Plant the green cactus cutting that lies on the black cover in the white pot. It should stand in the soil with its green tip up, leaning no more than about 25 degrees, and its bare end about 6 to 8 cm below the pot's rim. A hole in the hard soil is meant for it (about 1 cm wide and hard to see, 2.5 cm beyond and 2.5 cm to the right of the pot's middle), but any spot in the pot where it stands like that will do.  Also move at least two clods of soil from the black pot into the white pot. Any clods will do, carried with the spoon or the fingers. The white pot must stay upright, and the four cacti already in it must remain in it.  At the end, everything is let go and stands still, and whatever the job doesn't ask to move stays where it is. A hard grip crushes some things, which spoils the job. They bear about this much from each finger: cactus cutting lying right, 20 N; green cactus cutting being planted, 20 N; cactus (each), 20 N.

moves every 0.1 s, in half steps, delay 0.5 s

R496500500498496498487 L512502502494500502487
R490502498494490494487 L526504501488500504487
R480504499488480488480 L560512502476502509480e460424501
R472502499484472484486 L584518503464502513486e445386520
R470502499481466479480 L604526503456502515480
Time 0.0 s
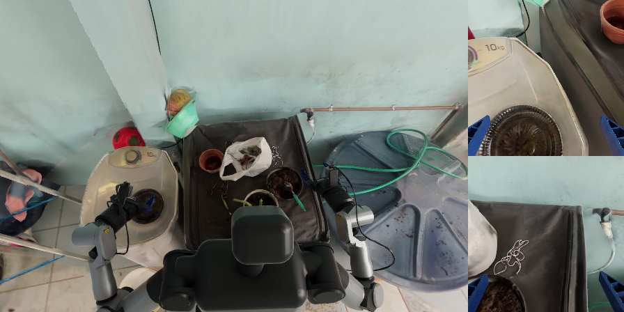C559 R585762393472529592596503528102e610767268 L398762362526557578595500469102e397755256

R466504499479462477486 L612528505452498515486
R464506499477462477480 L618528504452496515479e482296635
R464508499477462477486 L616528504454492513486e545238647
R462510501479460477480 L610534503454486513480
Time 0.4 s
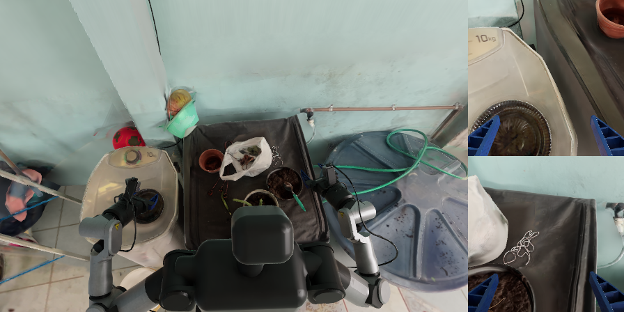C559 R581763392464537586592501539081e615762272 L407763363523567570596498471081e392745259

R464510501479460479486 L606538505452480513486e669292663
R464514501481462479480 L614544507450474512479e683372664
R462516503481462477486e487434588 L622546508454470509485e671448653
R460522503481460477493e475440591 L612544507460470505492
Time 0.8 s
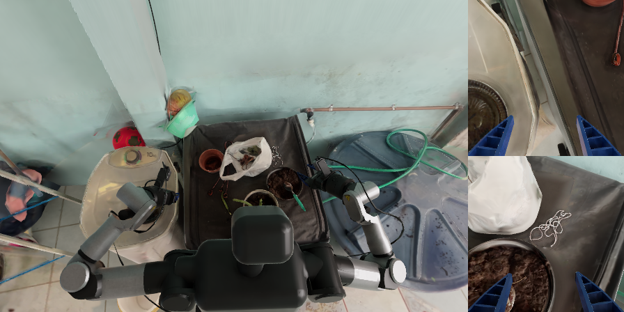C559 R573765390450556565577495563055e624748286 L431768365515588545597496476055e387710280

R468526505485460474500 L602542505462468503500
R464532505487462478500 L592540507468470503500
R462536507489464482500 L582536507472472503500
R474530505494474488500e467480545 L556524504480480503500
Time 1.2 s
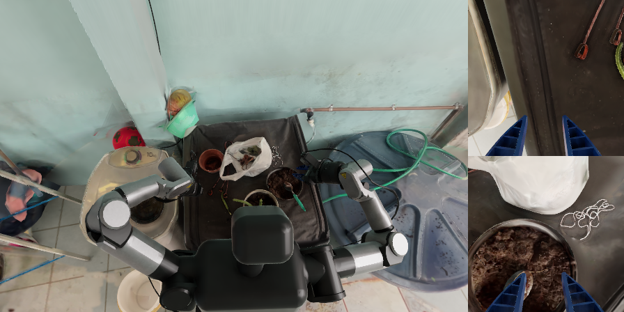C559 R565769389445573539554496584030e625736304 L454775366504599515600497494029e415675310

R484520504498484492500e485472524 L536516503488488502500
R500510502500494494500 L516508502496494500500
L506504500
hold
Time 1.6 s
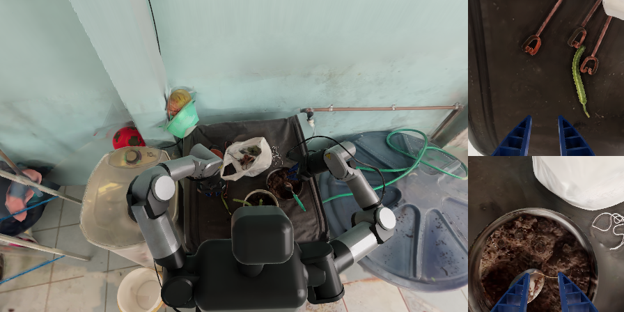C559 R558776389451586515527499596026e618730321 L475782367501599489598501517025e438679330

hold
hold
R494510502 L502512502498494500493
R488524502 L504526502496490498493
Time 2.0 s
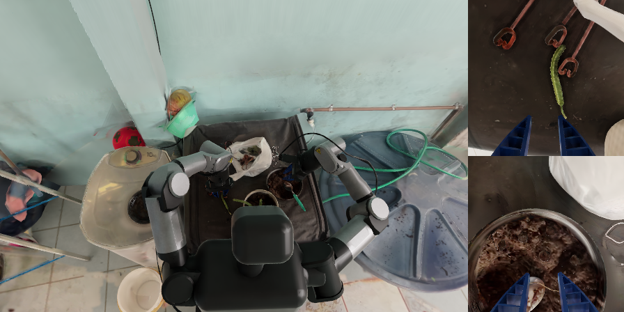C559 R555779390454588508517500598026e614727327 L481785367501598482597503525025e446685335

R482542501 L508550504494482498500
R478552501e496500504 L510566506494476498500
R482542499e498488504 L510556502496486498500
R494526500 L508538498496494498500
R494518502 L506526498
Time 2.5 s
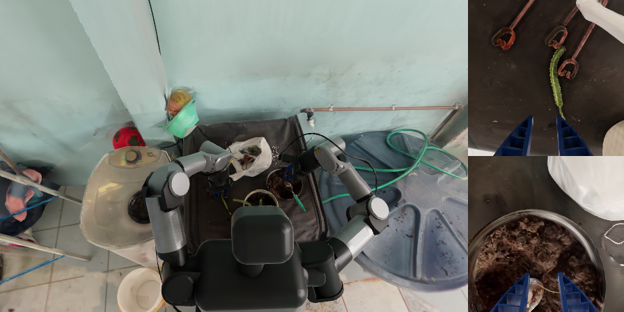C559 R555780390454588509517499598026e614727327 L482787367502598482596503527020e446686336

R492518502 L502522494
R496512500e498492504 L502512498
R500506498e500488502 L502506498
R504500502
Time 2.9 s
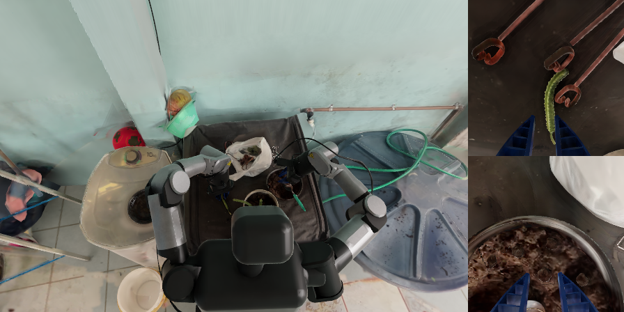C559 R551789390454588509517500598026e613728328 L483797368506598479592503539018e444695340

hold
hold
hold
L502504498
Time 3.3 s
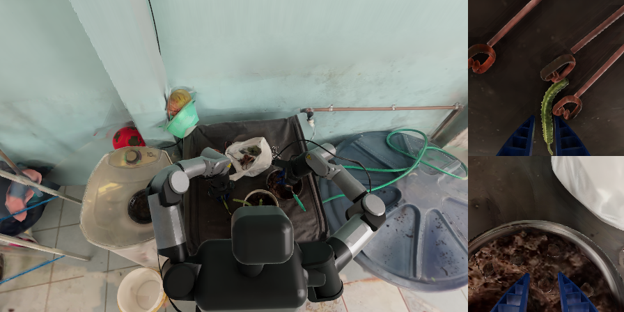C559 R550791391454588508517500598026e612728328 L484801368506597478592503540018e443698342

L502506498
L502506498
L502506496
Re502482502 L502508496
Re502480502 L502508496
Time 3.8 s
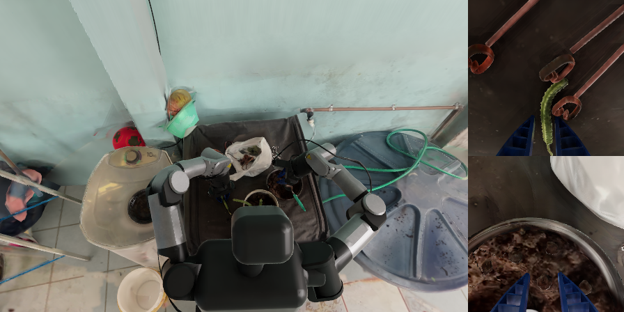C559 R550791391454588509517499598026e612727328 L484801368506597478592503540018e443699342

R508500502 L502508496
L502510496
R500500500 L500500500
hold
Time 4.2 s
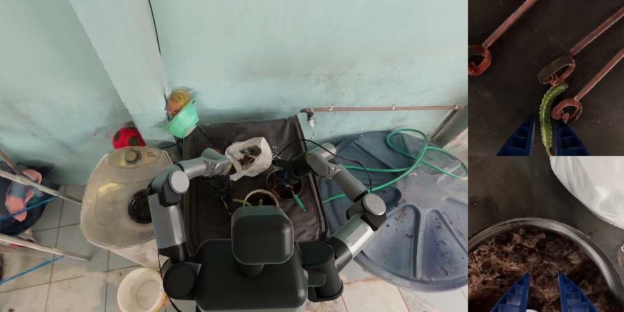C559 R549791391453588508517500599026e612727328 L484802367506597478592503540018e443699342

hold
hold
R500498500500500500481 L500502500500500500489
R500500500500500500481 L500502500500500500489
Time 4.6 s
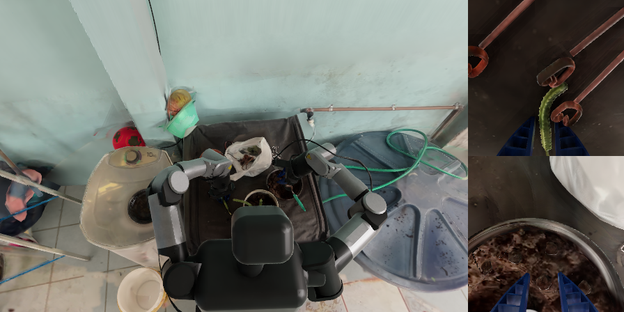C559 R550791391454588509517499599026e613725328 L484803367506597478592503540017e443700342

R500500500500500500491
hold
hold
hold
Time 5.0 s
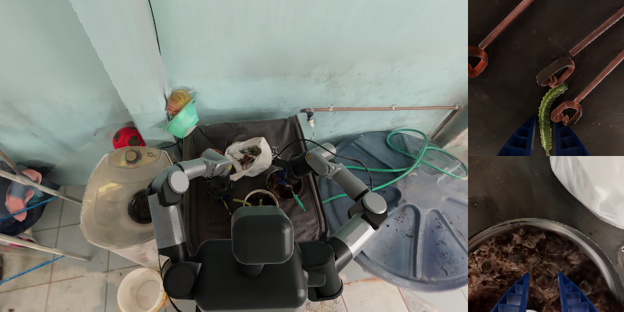C559 R550791391454588508517500599021e613725328 L484803367506597478592503539014e443700342

R500500500500500500504
hold
R500500500500500500490
hold
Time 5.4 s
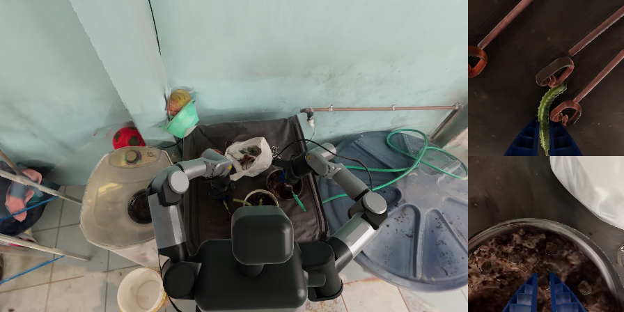C559 R550791391454588508517500599010e613725328 L484803367506597478592503539008e443700342

R502484500500500500504 L500486498
R504470498 L500470498502502500500
R506434494502500500490 L498430506506506494500
R506404488 L496400514508512490500
R501394464504500506504 L491382528514518484500e465436461
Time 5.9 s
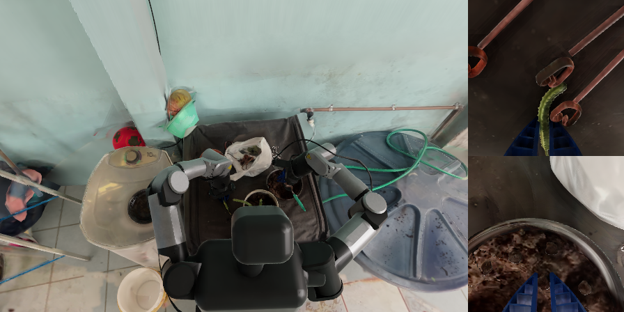C559 R550791391454588508517500599010e613724328 L484803367506597478592503539008e443700342

R496402436504500510500 L489378534517522481500e461440457
R495438404502498510490e552440418 L491388534525526483500
R489466386502498514490e553436396 L505402528529532483500
R492486382500500512504 L513422520534534485500
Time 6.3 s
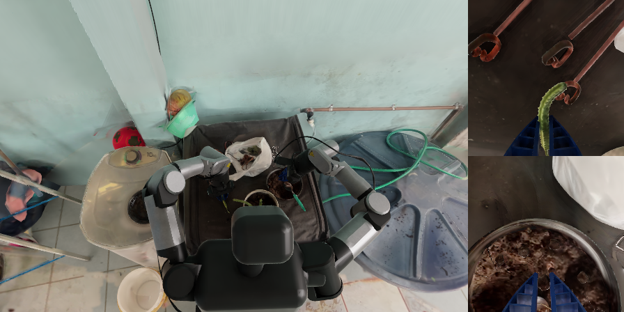C559 R551782389454588508517500598010e615720326 L483794367507598480593501536008e440695339

R491490388500500510500 L518434515536534485500
R496496420500500506500 L522444507536536489500
R500502448500500502490 L524450507538534489500
R499502476 L526456503538536489500
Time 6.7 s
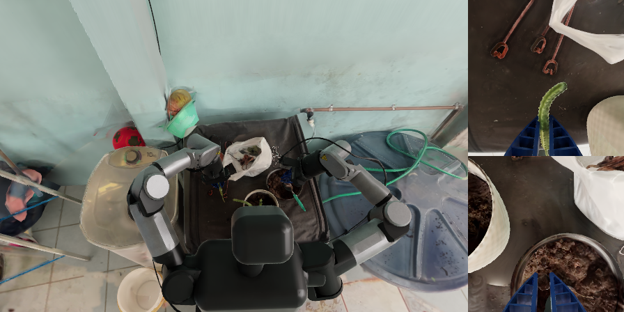C559 R549764375446583510517499598010e622708315 L481772374517598491597485517008e431684331

R502506490498500500504 L524458501536536491500
R500504496 L526460501536534491500
L528462501538534489500
L530466497536536489500
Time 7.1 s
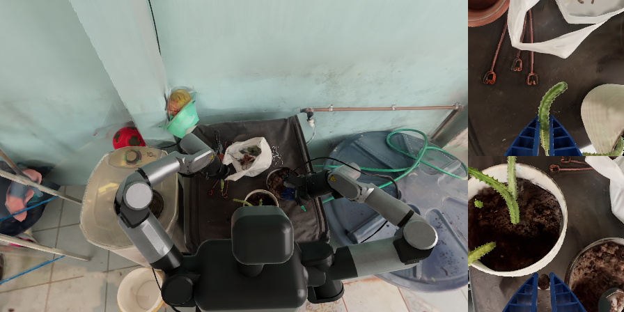C559 R547761356439579511517499598010e627695296 L484760377526596511596476486008e423680323

R500502498500500500490 L532468497534536487500
L534470495532536485500
R500500498500500500504 L534472493530536485500
L536476491527538481500
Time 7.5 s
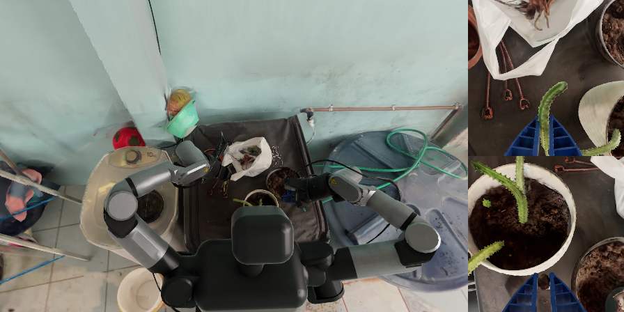C559 R547761354439579511517500598010e626693294 L489753378538588528587477456008e415679317

L540478489523538479500
L542484485517538479500
R500500500500500500490 L546484485515540478500
R500500500500500500504 L546488485509540476500
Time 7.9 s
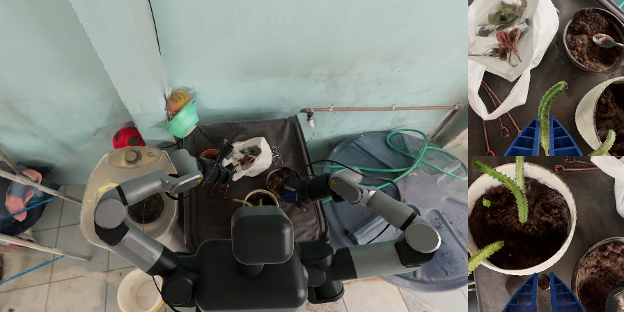C559 R547761354439579511517500598010e626693293 L496746378554576536568484429008e408683313

L549492480503542476500
L551496476497542474500
L553498476495542474500
L555500474495544476500
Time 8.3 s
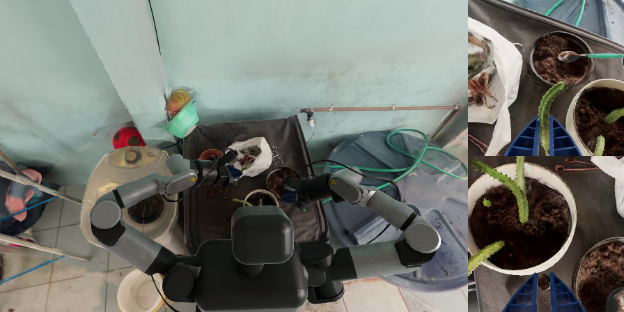C559 R547761354439579511517500598010e626693293 L505743375574561527541491409008e404691314

R500500500500500500490 L555498474493544476500
L553508474493540478500e570540556
R500500500500500500504 L551520474495538480500e578532552
L539536477498530490500
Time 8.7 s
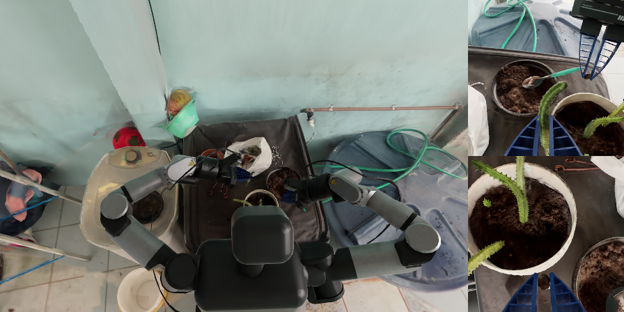C559 R547761354439579511517500598010e626693293 L516742370589546502508490401008e406704324

L529542481498522494500
L518540487498514496500
L514534490500508500500
L506516496e512494506
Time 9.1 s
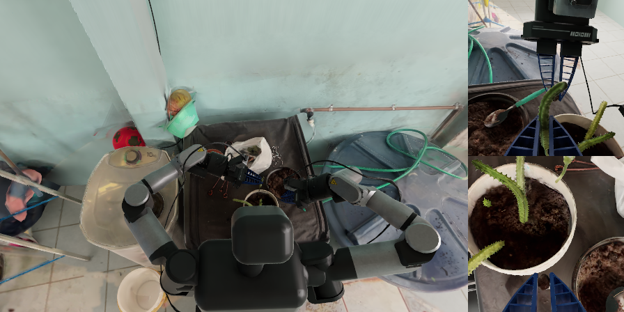C559 R547761354439579511517500598010e626693293 L527743364591531472474488404008e417716336

Le506486502
L500496502
L500494502
L500494502
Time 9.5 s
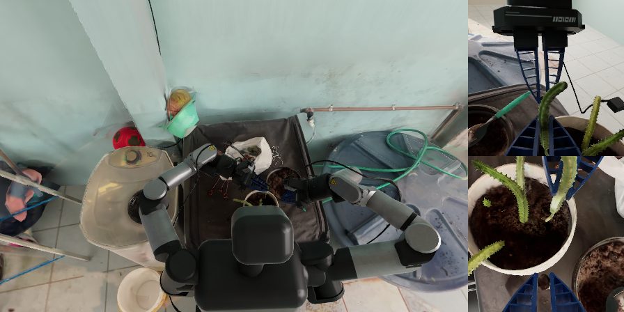C559 R547761354439579511517500598010e626693293 L532752360587526459460489409008e428722341

L500494502
L500496500
hold
hold
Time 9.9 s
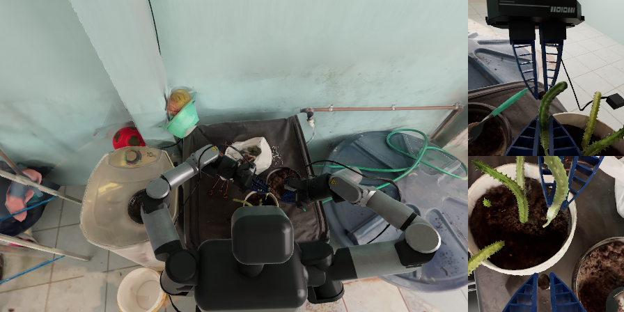C559 R547761354439579511517500598010e626693293 L533754359586527457459488410008e429722342

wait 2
L502502500
L502506498
L502510496
L502510496
L500512496
L502514496
L502516494
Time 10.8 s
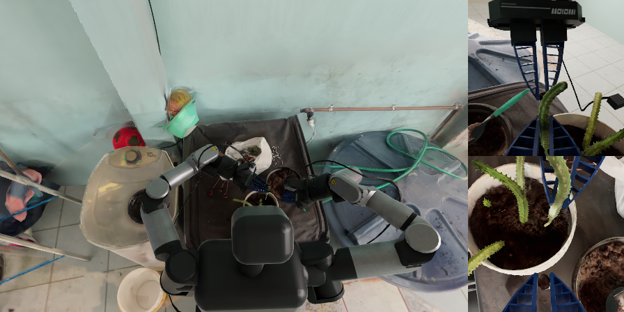C559 R547761354439579511517500598010e626693293 L533753360587527458459489409008e429721342

L502514494
L500514496
L500516498
L500516498
